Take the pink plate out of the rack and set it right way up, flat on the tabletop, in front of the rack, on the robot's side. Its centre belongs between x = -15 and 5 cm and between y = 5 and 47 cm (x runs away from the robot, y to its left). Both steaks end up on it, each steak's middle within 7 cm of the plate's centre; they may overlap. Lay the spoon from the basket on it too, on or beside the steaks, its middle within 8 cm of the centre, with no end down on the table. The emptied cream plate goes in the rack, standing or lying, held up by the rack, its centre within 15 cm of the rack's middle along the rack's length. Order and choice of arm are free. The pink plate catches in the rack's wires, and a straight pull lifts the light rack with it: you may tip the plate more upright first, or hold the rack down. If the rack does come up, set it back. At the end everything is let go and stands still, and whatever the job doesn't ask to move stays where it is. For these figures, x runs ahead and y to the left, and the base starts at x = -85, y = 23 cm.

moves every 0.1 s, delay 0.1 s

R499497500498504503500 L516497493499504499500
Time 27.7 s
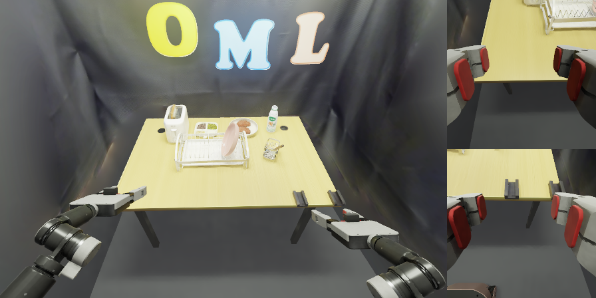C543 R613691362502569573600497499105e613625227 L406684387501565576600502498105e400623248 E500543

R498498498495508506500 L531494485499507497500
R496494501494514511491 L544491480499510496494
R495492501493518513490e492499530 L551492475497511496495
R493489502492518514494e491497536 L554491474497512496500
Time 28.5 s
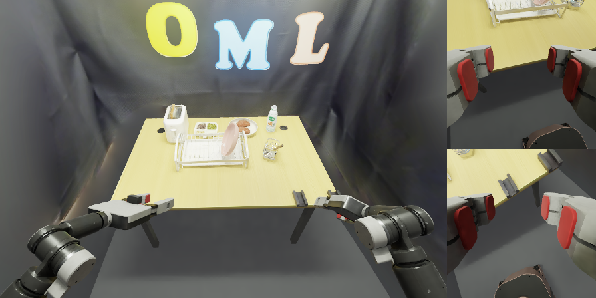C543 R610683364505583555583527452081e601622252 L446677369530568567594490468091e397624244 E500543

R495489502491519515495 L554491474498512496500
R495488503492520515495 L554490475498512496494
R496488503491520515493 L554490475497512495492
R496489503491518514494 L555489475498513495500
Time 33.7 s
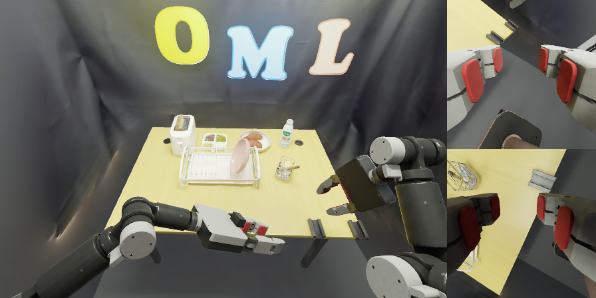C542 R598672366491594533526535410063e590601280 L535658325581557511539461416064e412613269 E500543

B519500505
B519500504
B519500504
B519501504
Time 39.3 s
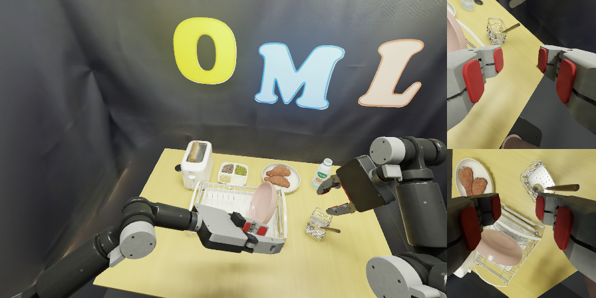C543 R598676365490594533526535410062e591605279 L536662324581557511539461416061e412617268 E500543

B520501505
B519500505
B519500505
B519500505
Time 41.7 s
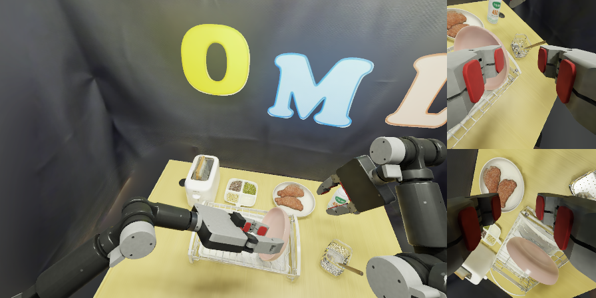C542 R598676368490594533526535410061e591605282 L536662326581557512539461417061e413617270 E500543

B509501502
hold
hold
hold
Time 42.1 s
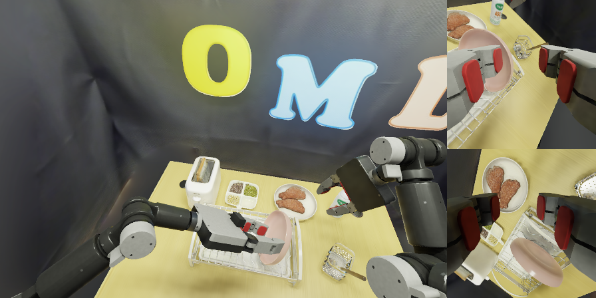C543 R599676367490594533526535410063e592605281 L536662325581557512539461417063e413617269 E500544

hold
E500595
E500595
E500548
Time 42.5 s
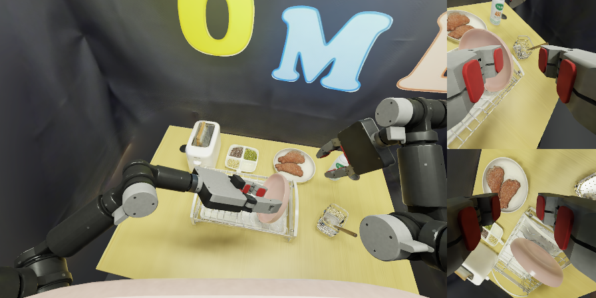C552 R595674364490594533526535410064e588603278 L533660322581557512539461417063e409615266 E500553

E500510
hold
hold
hold
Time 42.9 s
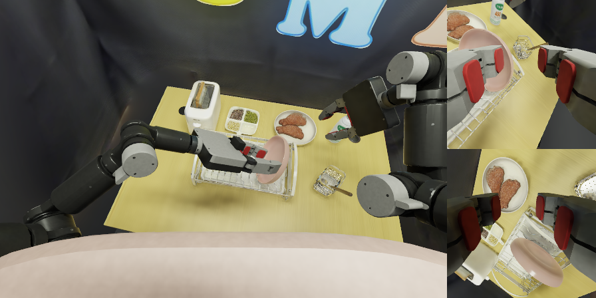C561 R596668367490594533527535410061e590597281 L535654324581557513540461417061e412609267 E500562

hold
hold
hold
hold
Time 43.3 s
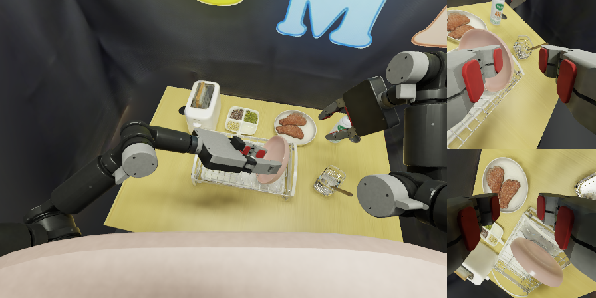C561 R596668367490594533527535410064e590597281 L535654324581557513540461417063e412609267 E500562

hold
hold
hold
hold
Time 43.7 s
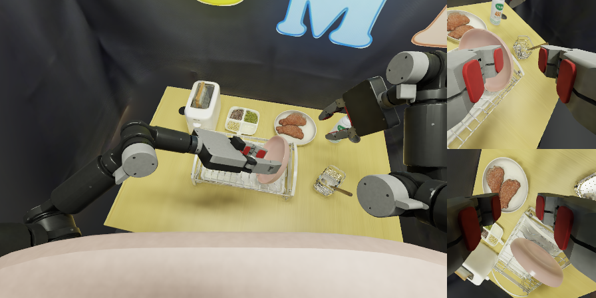C561 R596668367490594533527535410062e590597281 L535654324581557513540461417063e412609267 E500562

hold
hold
hold
hold
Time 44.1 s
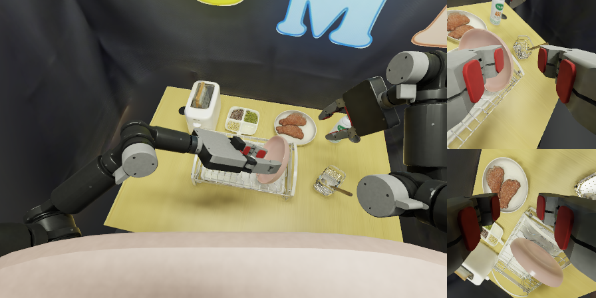C561 R596668367490594533527535410063e590597281 L535654324581557513540461417061e412609267 E500562

hold
hold
hold
hold
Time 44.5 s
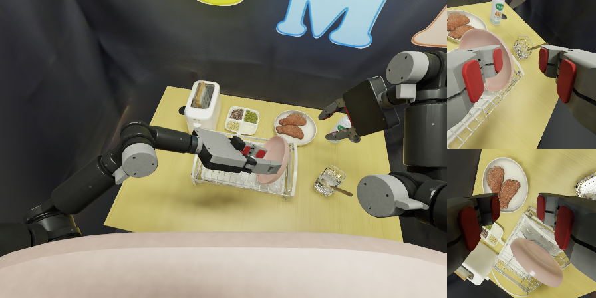C561 R596668367490594533527535410064e590597281 L535654324581557513540461417063e412609267 E500562

hold
hold
hold
R500507500e500508499 L500507500e501507500
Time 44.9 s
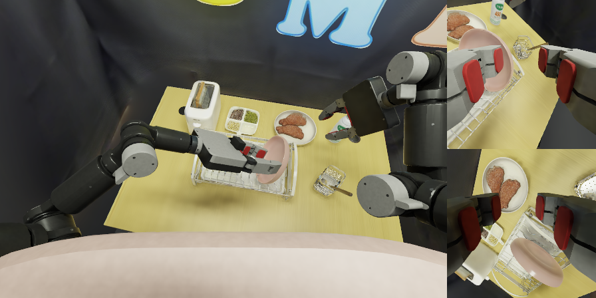C561 R596668367490594533527535410061e590598281 L535654324581557513540461417063e412610267 E500562

R500514500e500515499 L500514500e501514500
R500518500e500518499 L500518500e500518500
R500518500e500518499 L500518500e500517500
R500517500e500518499 L500517500e500517500
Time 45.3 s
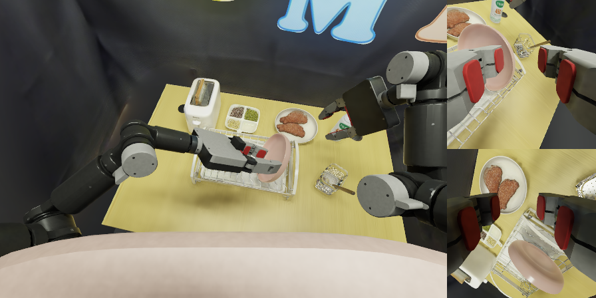C562 R597671365490594533526535410063e590600279 L535657323581557511539461416061e411612267 E500562

R500517500e500518500 L500518500e500518500
R500518500e500518499 L500518500e500518500
R500518500e500518499 L500518500e500518500
R500517500e500518500 L500517500e500518500
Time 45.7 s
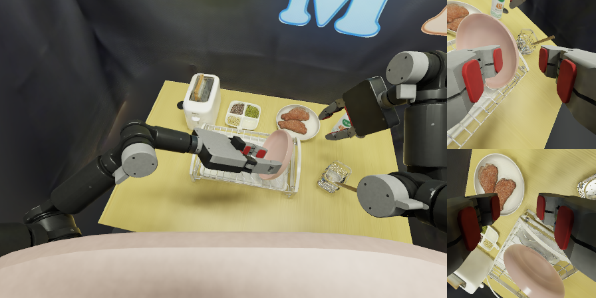C561 R601669368490594533527535410064e595598282 L540655326581557512540461417063e417610269 E500562

R501518500e500518499 L500518500e500518500
R501512500e500512499 L500512500e500511500
R500505500e499506499 L500506499e500505500
R500502500e499503500 L500503500e500503500
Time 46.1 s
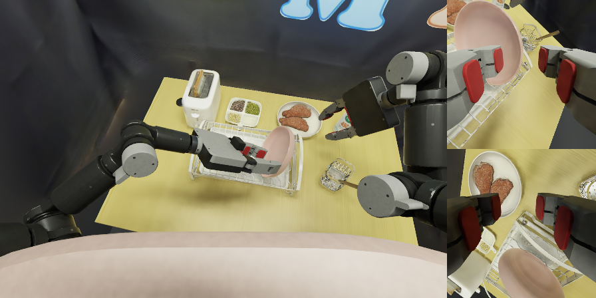C562 R600671367490594533526535410061e593600281 L538657325581557512539461417063e415612269 E500562

R500503500e500504500 L500503500e500504500
R500503500e500505500 L500503500e500505501
R500503500e499505500 L500502500e500506501
R500504500e499505500 L499503500e500504500
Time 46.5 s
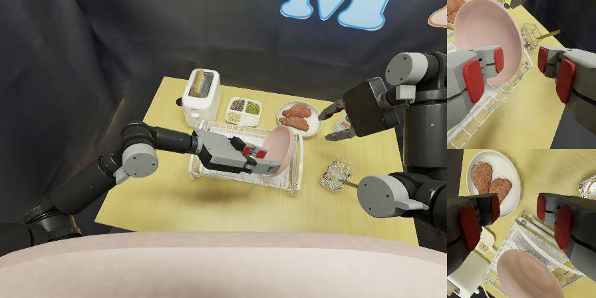C562 R600672366490594533526534410064e593600280 L538658325581557511539461417061e415612269 E500562

R500503500e500504499 L500503500e500503500
R500503500e500504500 L500503500e500504501
R500502499e499505500 L500503500e500505501
R500503499e499505501 L500503500e500506501
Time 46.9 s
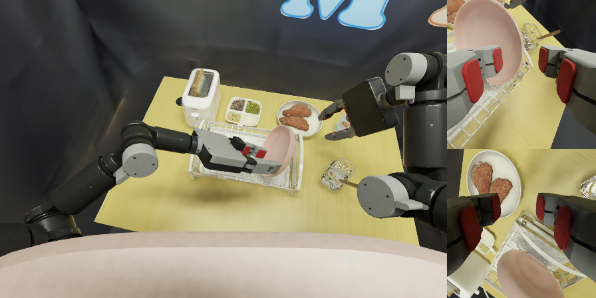C562 R597670363491594533526534410063e590598277 L534656322581557511539461416063e411610266 E500562

R500504500e499504500 L500503500e500504500
R500503500e500503500 L500502500e500503500
R500503500e500504500 L500503500e500504500
R501503500e500504501 L500503500e500505501
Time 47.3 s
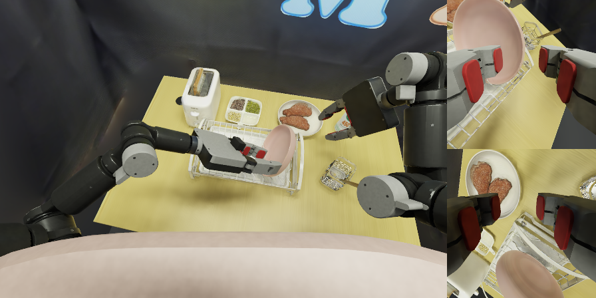C562 R597670363491594533526535410062e589598277 L534655321581557511539461416064e411610266 E500562

Re499504501 Le500505501
Re500502500 L500502500e500502500
Re500501500 Le500500500
Re500501500 Le500500500
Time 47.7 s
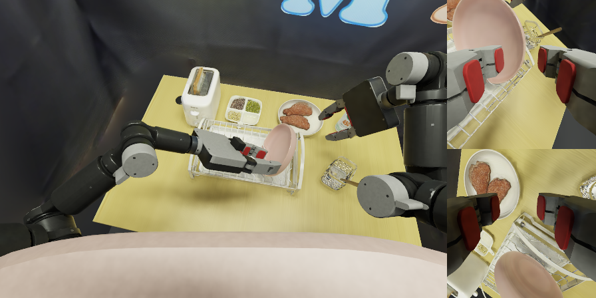C561 R600670362490594533526534410064e593598276 L537656320581557511539461417061e414610264 E500562

Re500501500 Le500500500
hold
hold
hold
